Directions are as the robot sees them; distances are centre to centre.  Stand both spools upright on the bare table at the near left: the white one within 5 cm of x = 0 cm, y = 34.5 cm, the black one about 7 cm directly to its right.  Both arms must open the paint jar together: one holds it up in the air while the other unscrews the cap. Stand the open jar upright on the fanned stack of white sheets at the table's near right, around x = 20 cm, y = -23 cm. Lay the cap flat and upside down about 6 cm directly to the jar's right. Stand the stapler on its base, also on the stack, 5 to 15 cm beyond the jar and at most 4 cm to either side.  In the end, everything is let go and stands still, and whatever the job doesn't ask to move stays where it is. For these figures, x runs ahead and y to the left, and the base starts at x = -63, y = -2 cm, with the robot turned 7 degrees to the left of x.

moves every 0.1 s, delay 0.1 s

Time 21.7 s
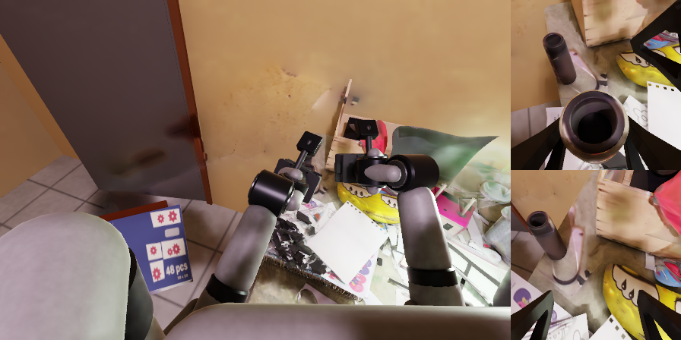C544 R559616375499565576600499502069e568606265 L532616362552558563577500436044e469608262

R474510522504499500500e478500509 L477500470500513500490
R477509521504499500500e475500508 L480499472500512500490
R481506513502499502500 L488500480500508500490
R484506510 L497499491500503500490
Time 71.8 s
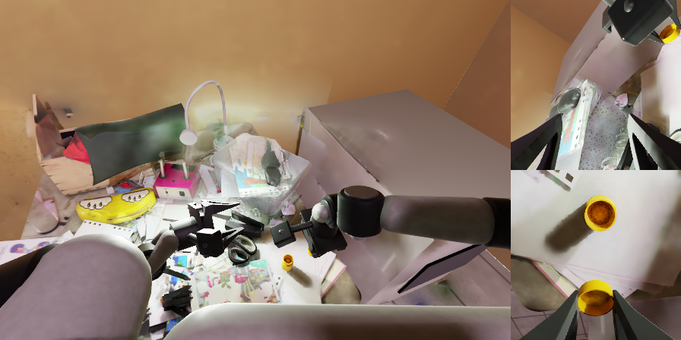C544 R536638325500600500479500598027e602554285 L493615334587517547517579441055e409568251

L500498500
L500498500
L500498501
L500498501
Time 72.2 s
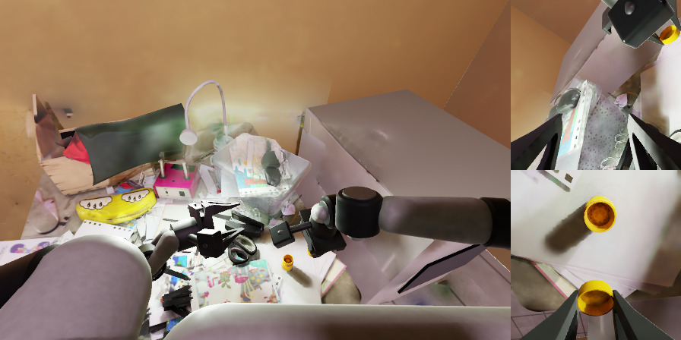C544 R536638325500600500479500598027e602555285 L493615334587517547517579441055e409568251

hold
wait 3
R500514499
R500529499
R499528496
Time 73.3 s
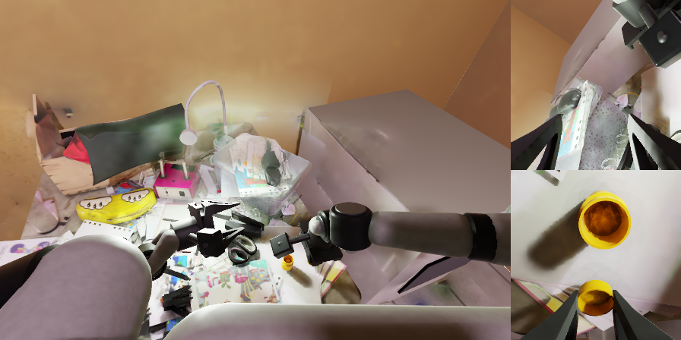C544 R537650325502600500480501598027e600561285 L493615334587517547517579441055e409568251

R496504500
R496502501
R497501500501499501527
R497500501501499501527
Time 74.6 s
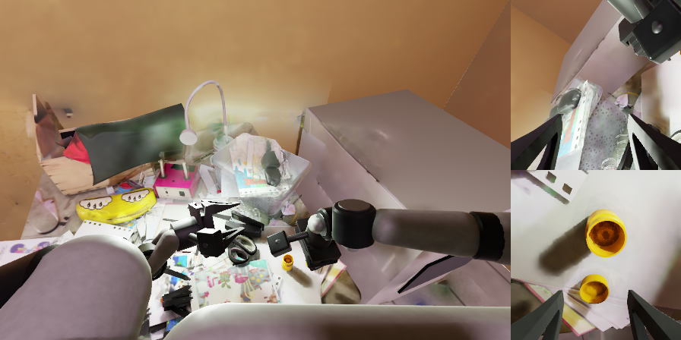C544 R533640328492600501483497599052e602560283 L493615334587517547517579441055e409568251

R493491504496510513500
R488497501496510516500
R486497503496510517500
R487498502496510516500
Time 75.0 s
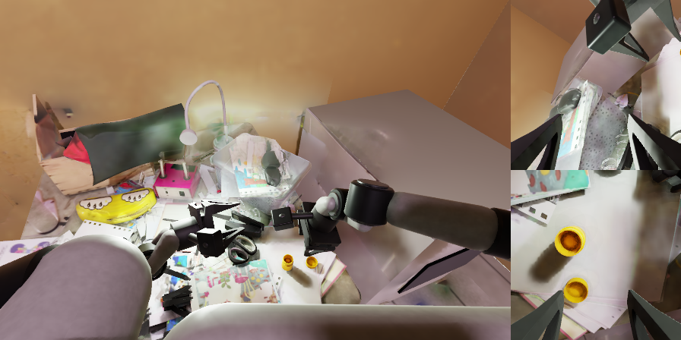C544 R530638330473596500497499600052e605564279 L493615334587517547517579441055e409568251

R487497503497510516500
R486497503497509517500
R486497504496509517500e502511489
R486497504496510517500e501510490
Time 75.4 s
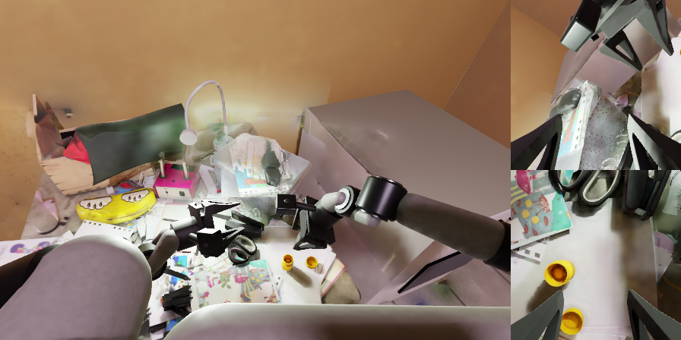C544 R522636333447585503511504599052e606571272 L493615334587517547517579441055e409568251

R488496507497511516500
R490498507497511515500
R487499505496510516500
R486498507496509517500
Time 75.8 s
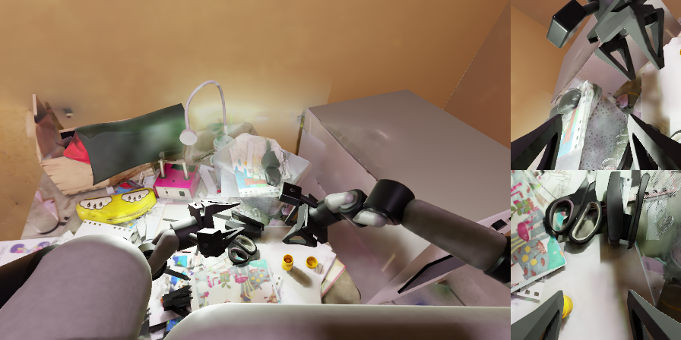C544 R519635337433573509523510597052e606577268 L493615334587517547517579441055e409568251

R486501509498508518500
R489505510500507516500
R493506505499505510500
R495504505500502508500
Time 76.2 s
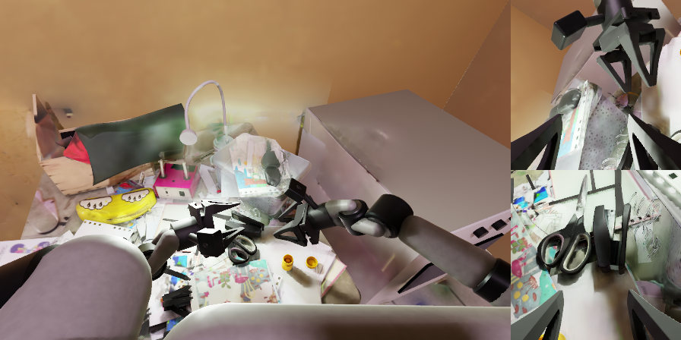C544 R514638339420558514529517594052e603584264 L493615334587517547517579441055e409568251

R496502508502501507500
R498504507501501506500
R495504502500500506500
R497504503501501505500
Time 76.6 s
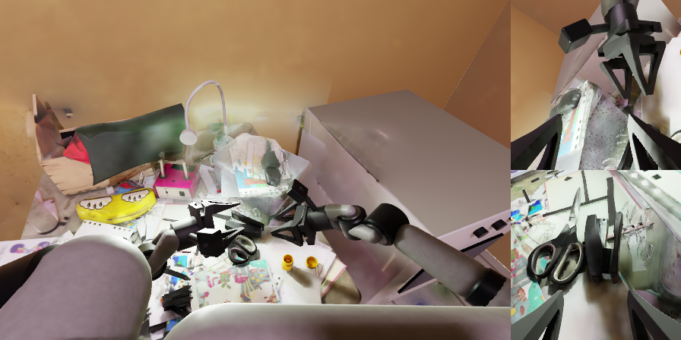C544 R513639343415549519530517594052e600588263 L493615334587517547517579441055e409568251

R497503504501500505500
R497504504501500505500
R498501502
hold
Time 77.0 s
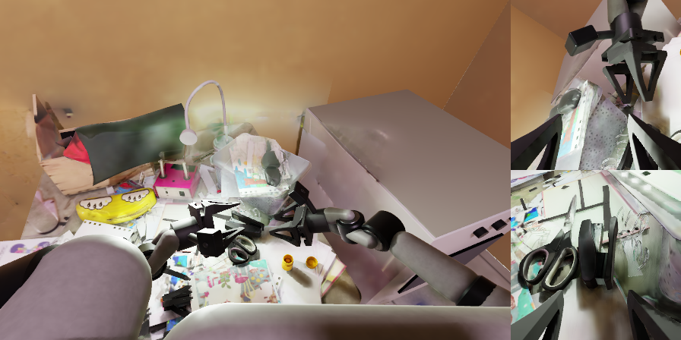C544 R512641345413545520531517594052e598590262 L493615334587517547517579441055e409568251

R499498499
R500498499
R500498499
hold
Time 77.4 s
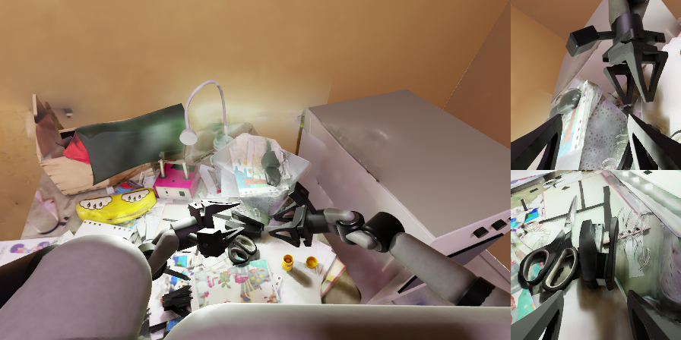C544 R512641344413545520530517594052e598590262 L493615334587517547517579441055e409568251

hold
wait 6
R493503500500506496500
R486508501501512492500
R475513502501511492500
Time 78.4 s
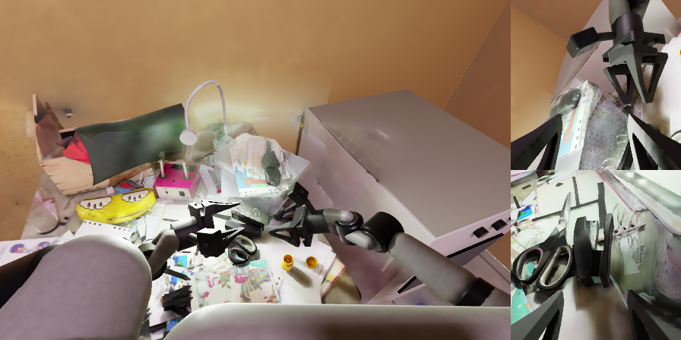C544 R511643346418550527539513591052e596592262 L493615334587517547517579441055e409568251

R470516503500509495500
R478512507500506497500
R486508505
R494505504
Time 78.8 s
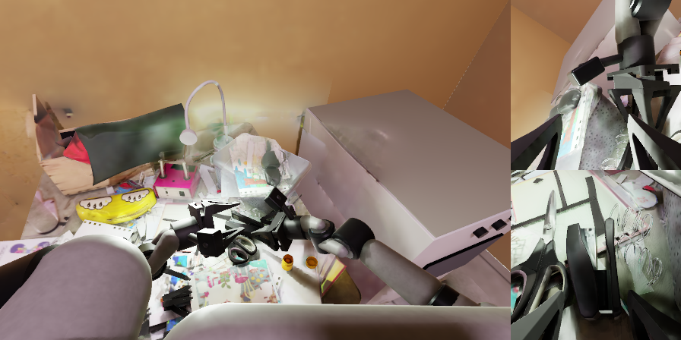C544 R502648347422553533545512588052e589596262 L493615334587517547517579441055e409568251

R497503502
R498500502500500499495
R499500501500500499495
R500500500500500499490
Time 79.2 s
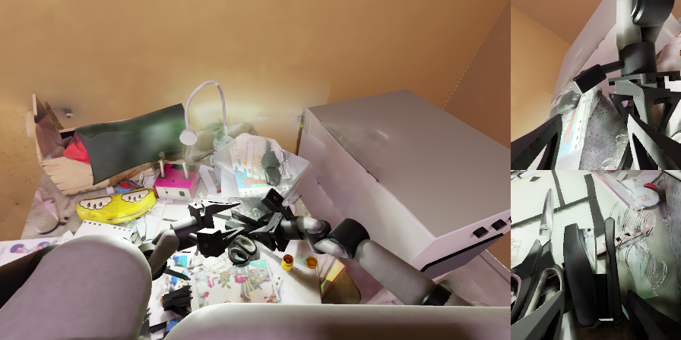C544 R501648347422553533545512588048e588597263 L493615334587517547517579441055e409568251

R500500499499500500490
R500500499499500500490
R500500500500501499490
R500501500500501499495
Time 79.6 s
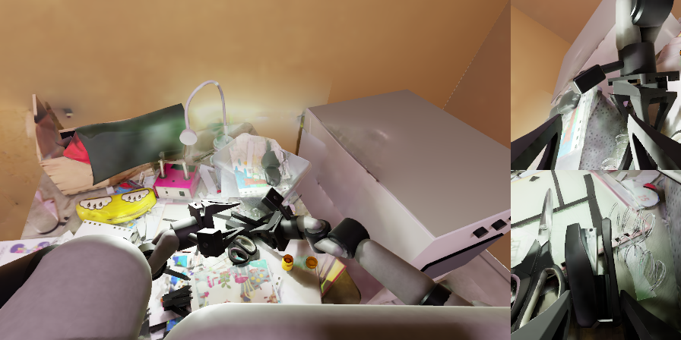C544 R501648347422553533545511588039e588597263 L493615334587517547517579441055e409568251

R500500499499500500495
R504489495498499500495
R509477491498499500505
R514468488497496501500
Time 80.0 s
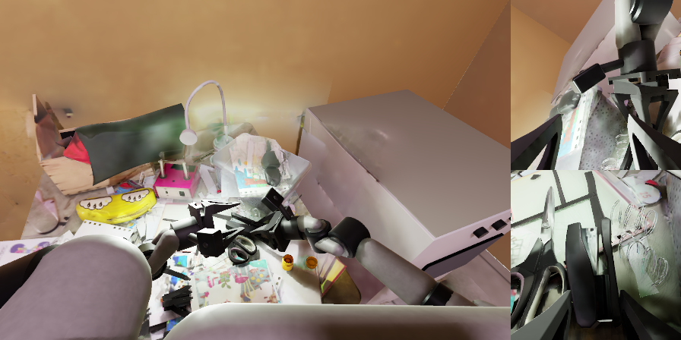C544 R502646344423555530545514588039e591595263 L493615334587517547517579441055e409568251

R517465488495495502500 Le501503497
R514477494497496501500 Le501503497
R514482496495494502500 L502499498
R517481493490490503500 L502498498
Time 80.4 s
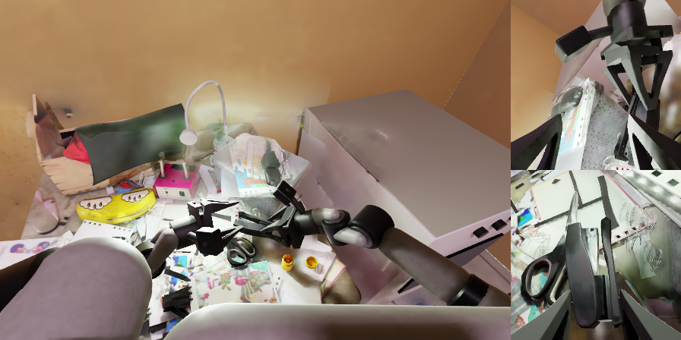C544 R507638340419555521539523589039e598589263 L493615334586517547517579441055e409569250

R523481500489489503500 L501498499
R522484506489489503500
R522489505488489503500
R521488504488488503500
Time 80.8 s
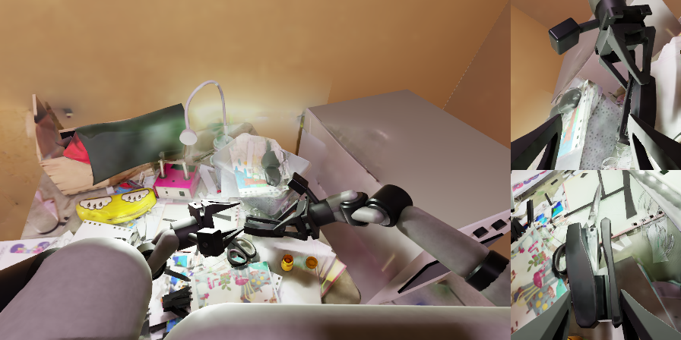C544 R518634339416553494521543588039e602582270 L493615334587517547517578440055e409569250

R521487506488488503500 L510503499498497505500
R520487506488489503500 L519507499495493510500
R517486505488488503500 L524509497494491513500
R517488503487488503500 L523512496493491514500
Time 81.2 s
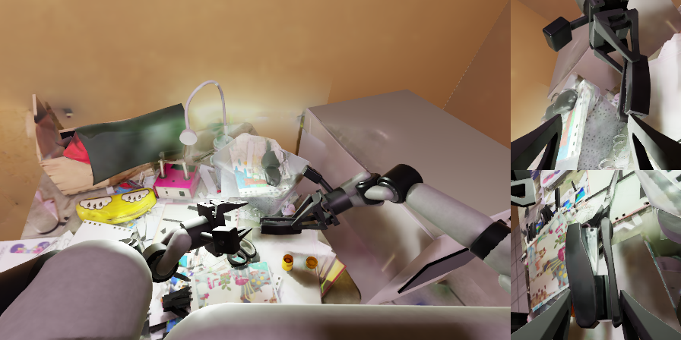C544 R526632340416548474508559581039e601577277 L500617334580528553514577438055e409570249

R509489504494493503500 L513506498496495508500
R507489504495494503500 L511503500497495506500e504504502
R509490501492492503500 L511508502496494509500e503498512
R511490504493492502500 L515501501497495508500
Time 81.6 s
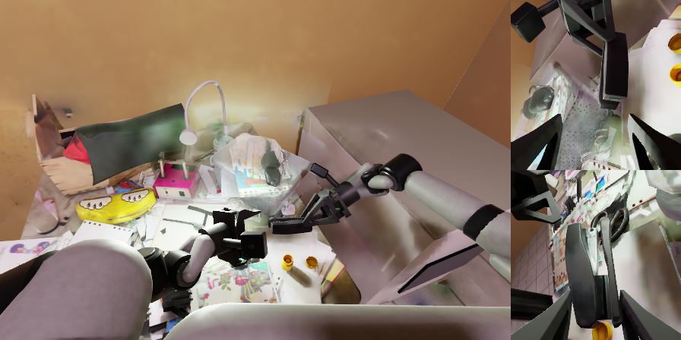C544 R532631340418541460500570572039e599573283 L507623331571543556510572431055e411572249

R503489504498495503500e495484514 L506494508502497506500
R497492502501497503500e499485509 L504496507501497505500
R498493503 L505501503499496505500e504499510
R501494505 L507500503499497504500
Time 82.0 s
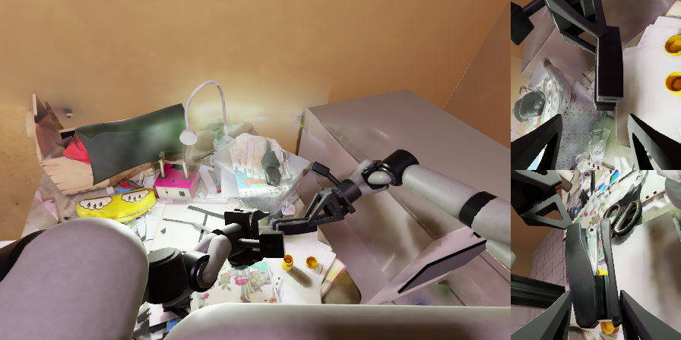C544 R533630340420538454494572569039e597570287 L510623331566549558508571430055e413572253

R499494504 L504498506501497505500
R498495503e500489504 L504501503499496505500
R499495503e501487505 L505502502498497504500e505499512
R501496502 L504499504500498504500e504497513
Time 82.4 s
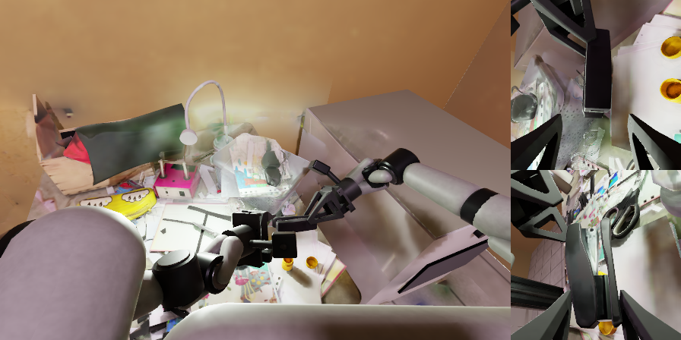C544 R532629340419537454493571570039e597568288 L513623331561553558507570429055e414574255

R501498501 L498499507502498503500
L496500505
L496501503
L496502503
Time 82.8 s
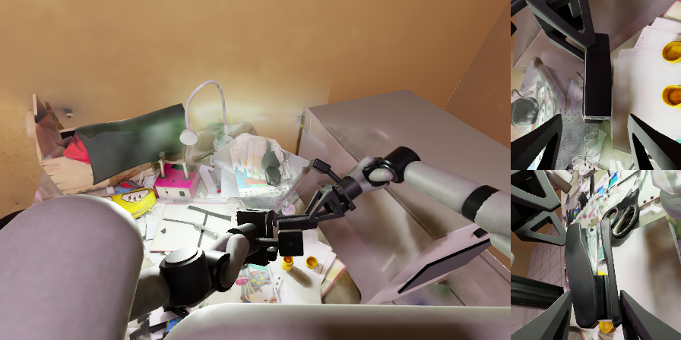C544 R533628341419538455494571570039e597567288 L514623332560554559507570429055e415573257

L496501503
L497501503
L498500502
L498500502
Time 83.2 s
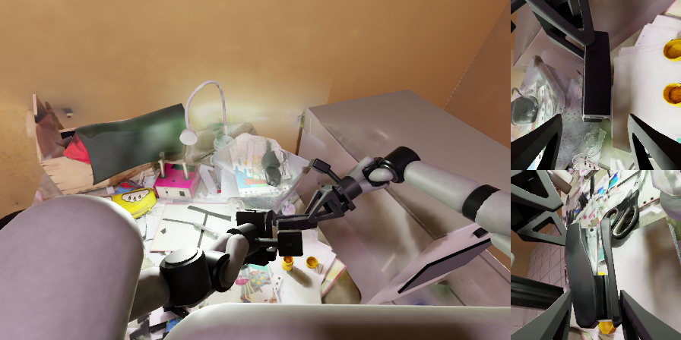C544 R533628341419538455494571570039e597567288 L513623332559554560507571430055e415574257

hold
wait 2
R500499500500500500490 L508506507
L516512513
L521516515
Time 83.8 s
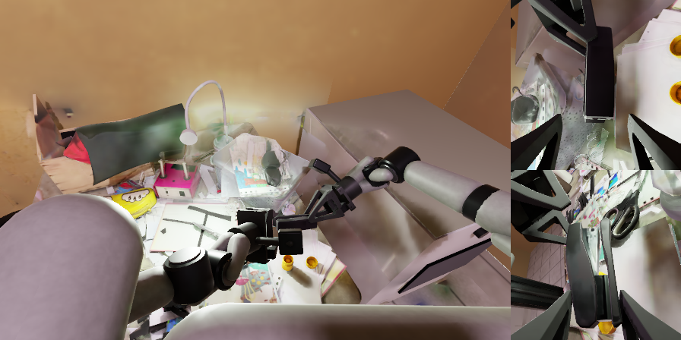C544 R533628341419538455494571570038e597566288 L515627335558554561507572431055e418577259

L522514516499500500500e520517517
Re500490504 L518510512e515509517
Re499489505 L512503511
R502497502 L506499508
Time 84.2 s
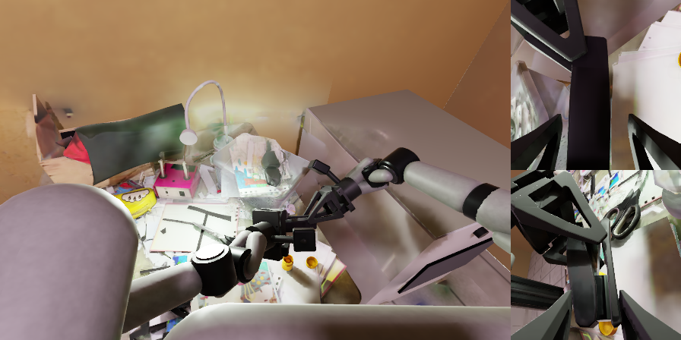C544 R532629340419538454494571570038e597565289 L522632340558555561506571430055e424583263

R501497503 L504501503
R501499500 L502500501499500499460
L501499500500500499460
L500499500499500500460
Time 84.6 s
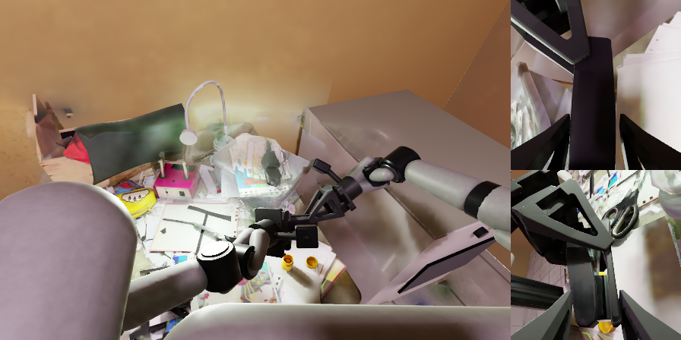C544 R533628341419538455494571570037e597564289 L523632341557554561507572430028e425584264

R499498500500500500464 L501499499499501500473e499496503
R499498500500500500464 L501499499499501500473
R499499499500500500465 L500499499500500500473
R500500498499500500525
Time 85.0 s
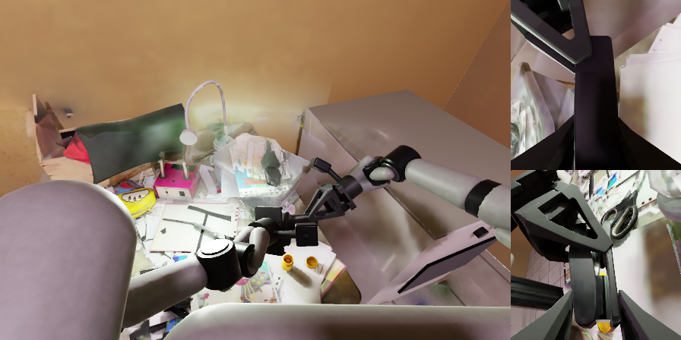C544 R533628341419538455494571571036e597564289 L523632342558554561507571430028e425584265

R500500499499500500525
R499499499500500500522
R500500499500500499505 L500497500
L500497500
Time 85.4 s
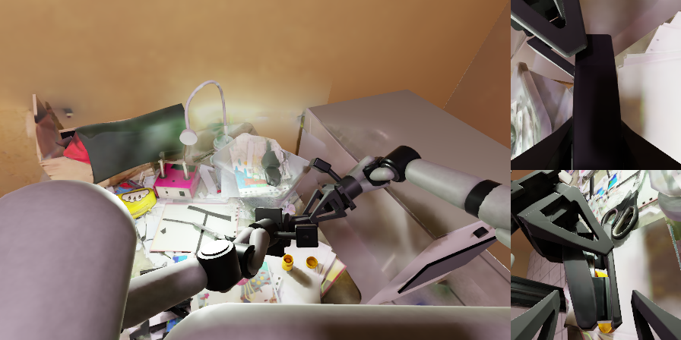C544 R533628341419538455494571570059e597564289 L523632341558554561507571430027e425584264

L500498500
hold
R512493508501500500500
R524486514502501500500
R529483517503501500500
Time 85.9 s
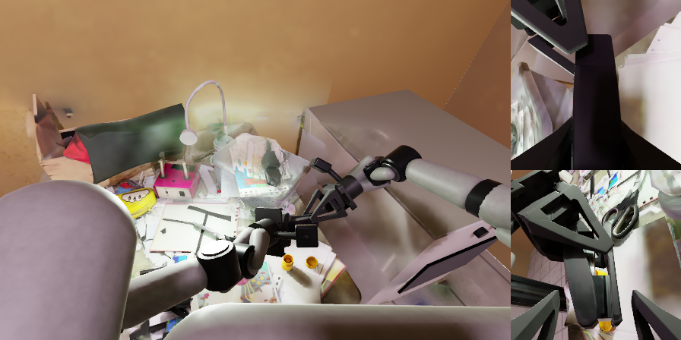C544 R536626343419538456494570571059e598562289 L523632341558554561507571430027e425584265

R527480515508502501500 L499503501492500499490
R523478513511503502500e515479492 L497507501485500498490
R519475511515504503500e520476487 L495507504483500498490e498491512
R517474510518505502500 L495505506483500498490e498490514
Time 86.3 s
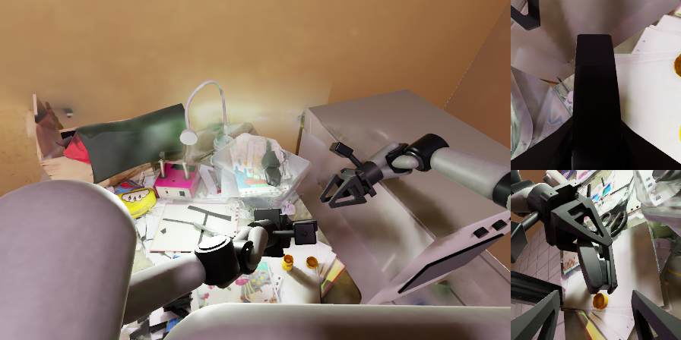C544 R545618349416542465496558581059e603556286 L522635340560562551509558419027e425583266

R515474508518505502500 L495507505483501499490
R515476507518506503500 L495507505483501499490
R511486503510504502500 L498506504483500498490
R506497499 L498505504483500498490
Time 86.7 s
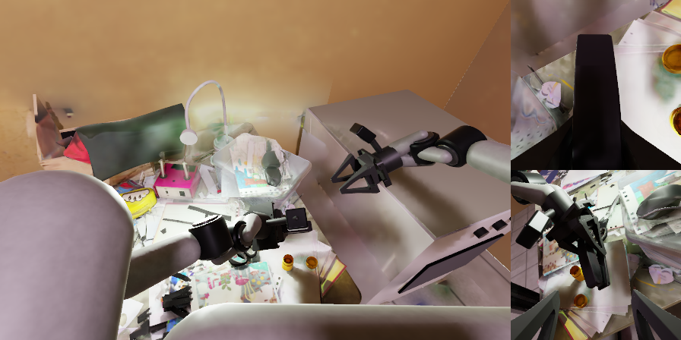C544 R550609352414546481499538593059e610550280 L520640341560572533509535407027e425581270

L499505503482500497490
L499504504482500497490
L498504505483501497490
L499504504483501497490
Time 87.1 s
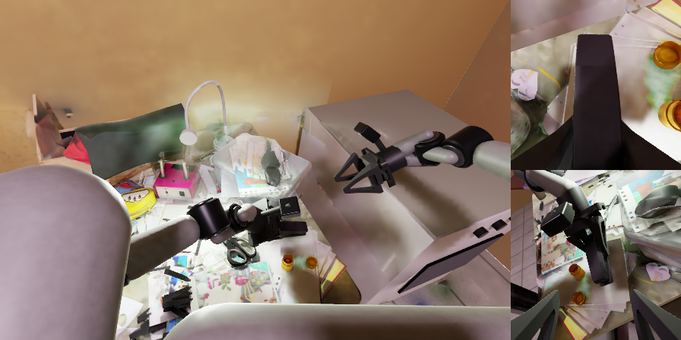C544 R550609351414546481499538593059e610550279 L518644341563577514510509401027e428582273

L500508504490500498490
L503511503
L505510500
L504508500
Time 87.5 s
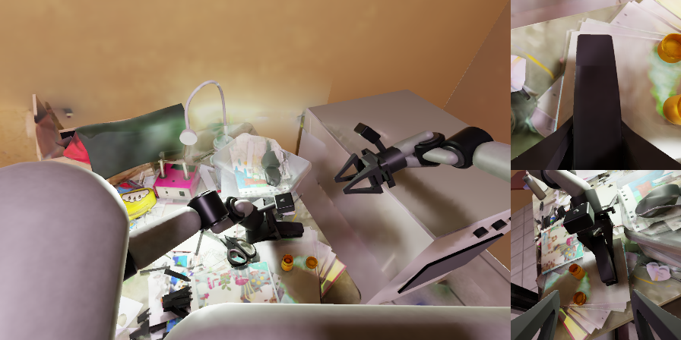C544 R550609351413546481499538593059e610550279 L517649342563577507511500401027e430583275

L504504500
L504502500
L504498501500501499523
L503498501500501500523
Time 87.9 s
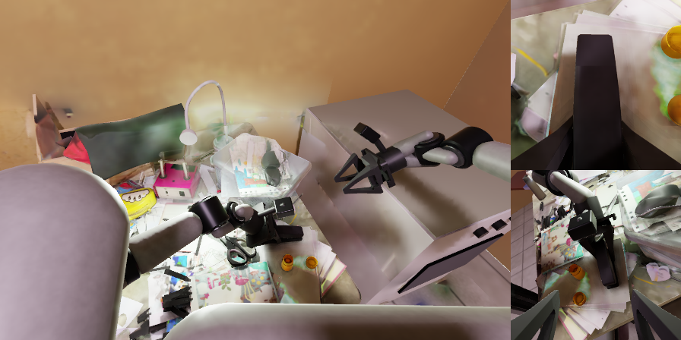C544 R550609351413546481499538592059e610550279 L517652342563577507511500401029e431584275

L502498501500501500521
L501498501
hold
hold
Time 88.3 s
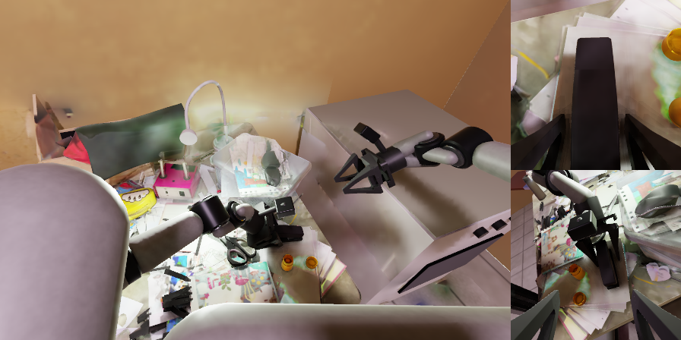C544 R550609351413546481499538592059e610550279 L518651342564577507511500401049e430584275

hold
L495485499
L490471499
L488463499
L487464501
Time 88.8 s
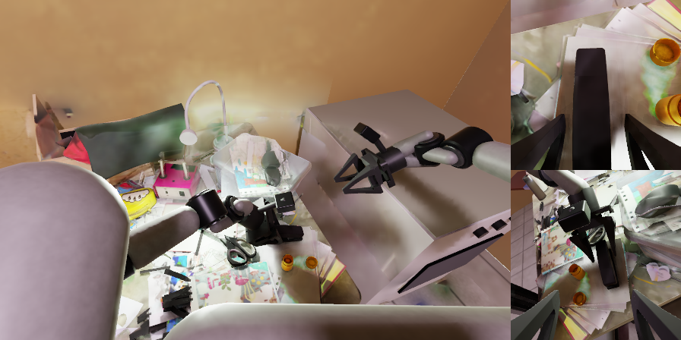C544 R550609351413546481499538592059e610550279 L516642342564577507510501401049e427581275

L489465498
L491466498
L493478499
L495483498
